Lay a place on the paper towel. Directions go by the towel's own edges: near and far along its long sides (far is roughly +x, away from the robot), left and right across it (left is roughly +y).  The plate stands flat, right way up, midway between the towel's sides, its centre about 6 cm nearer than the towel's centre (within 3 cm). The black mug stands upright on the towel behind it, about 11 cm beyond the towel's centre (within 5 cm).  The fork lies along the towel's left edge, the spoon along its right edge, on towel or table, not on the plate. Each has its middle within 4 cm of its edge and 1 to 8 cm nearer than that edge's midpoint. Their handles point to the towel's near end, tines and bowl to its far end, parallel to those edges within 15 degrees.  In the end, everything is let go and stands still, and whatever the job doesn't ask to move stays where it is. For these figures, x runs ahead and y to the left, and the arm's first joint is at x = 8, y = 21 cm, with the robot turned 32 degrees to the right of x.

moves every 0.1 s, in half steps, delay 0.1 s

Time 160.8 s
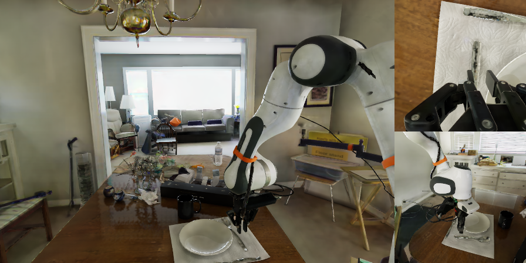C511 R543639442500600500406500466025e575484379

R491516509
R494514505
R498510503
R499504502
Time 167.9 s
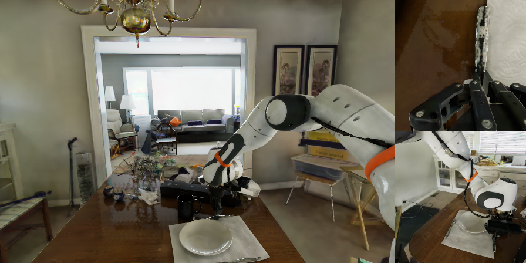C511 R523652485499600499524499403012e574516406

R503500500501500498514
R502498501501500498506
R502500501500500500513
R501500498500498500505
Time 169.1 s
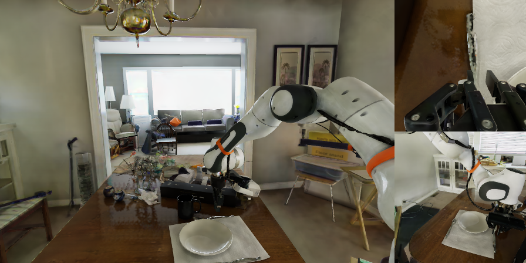C511 R525640485496600492510492401025e577509405

R527476438444564526500
R522478439446564527500
R515478442446566527500
R514478441447566528500
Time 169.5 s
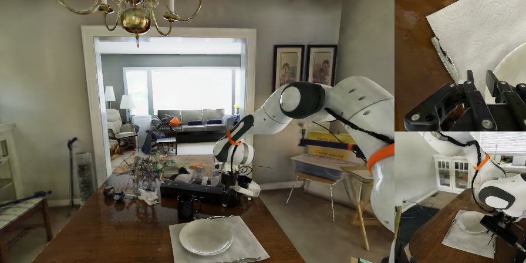C511 R531638478479594472480468408025e586508407

R512480439447566528500
R512478439447564528500
R511478441447564528500
R510476443447566528500
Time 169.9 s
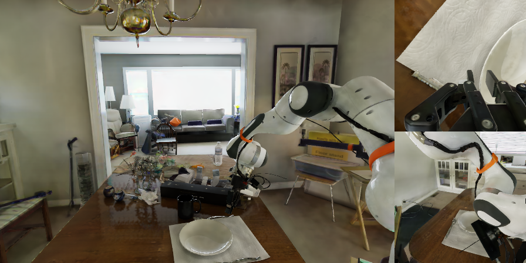C511 R535637472458582462456445429025e595508409

R503482445448564527500
R499486447450562528500
R484504451465542521500
R471520454478524516500
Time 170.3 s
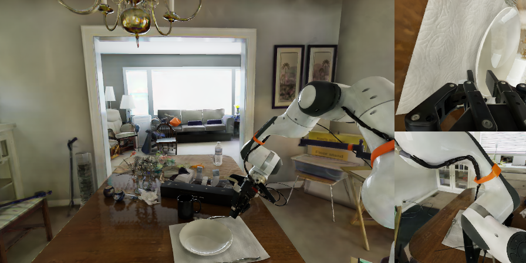C511 R538638466437568461445427460025e603509411

R468512466487512511500
R467502481494506508500
R476490492497506508500
R481484499500506507500
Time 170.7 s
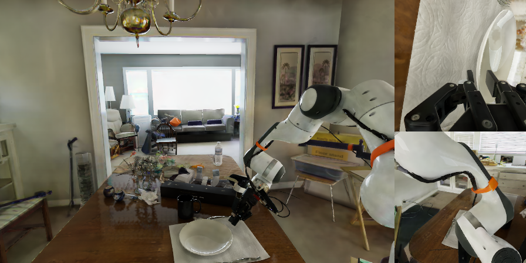C511 R536642461433563460446422468025e605511412

R484482501501506506500
R486484499501504506500
R490484497
R495488496
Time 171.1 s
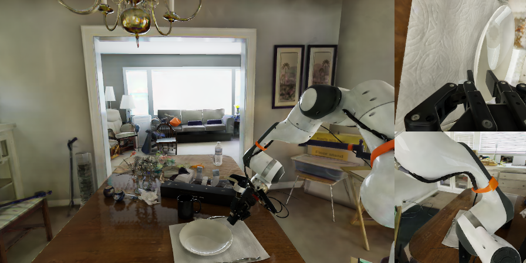C511 R535641461432562461446421470025e604511412

R501490496
R505492496
R505494496
R502496497
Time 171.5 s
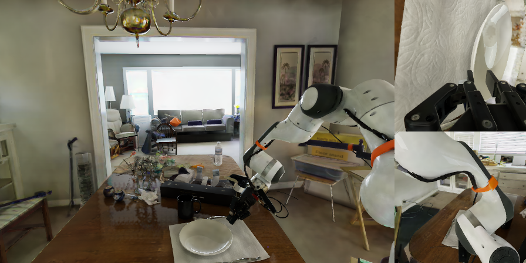C511 R534640461431561462447421470025e605510412

R501500498
R498502499
hold
hold
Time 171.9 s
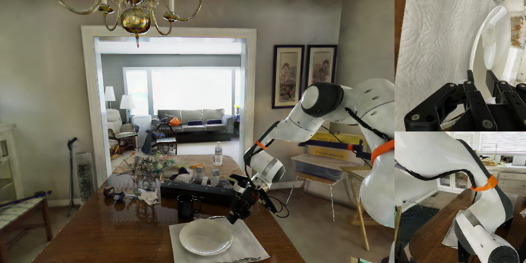C511 R535640460431561462447421469025e605510411

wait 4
R488512496
R477522491
R467532484
R461540479
R461544479
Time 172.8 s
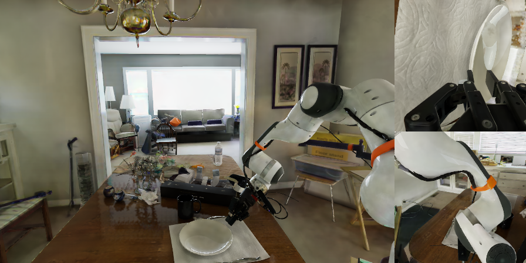C511 R532641459431561462447421469025e604510412

R464542481
R474530488
R480520493
R488512499
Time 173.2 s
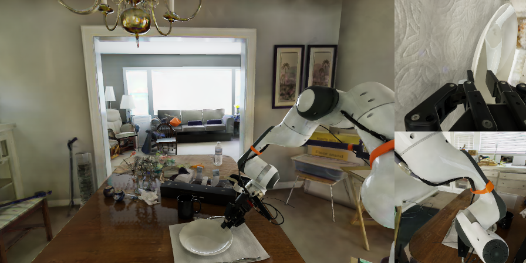C511 R527646456431561462447421469025e602513413

R495508504
R496508505
R498508503
R499508504
R499506504
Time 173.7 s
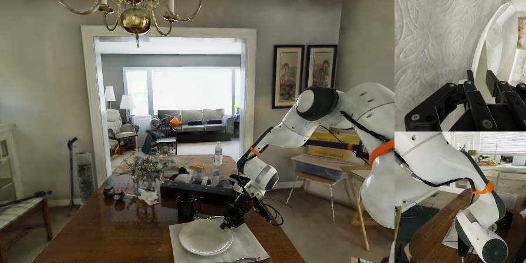C511 R527646455431561462447421469025e602513413

R500504507499500502475
R501502508499500502475
R501500508500500500477
R501500506499500502487
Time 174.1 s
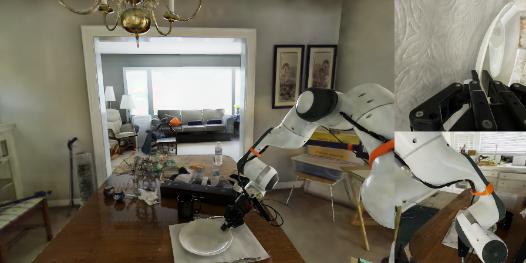C511 R527647456431561462447421469008e602514413

R500482503
R500466503498500503500
R514450505
R527436507495500506496
R558440512495500506496
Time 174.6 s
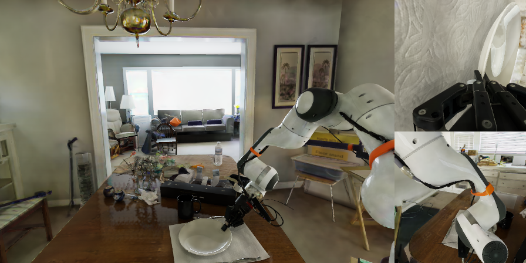C511 R527647456431561462447421469004e602514413

R588446512494500505496
R609456510494498505496
R615462505495496504496
R602470500495494504496
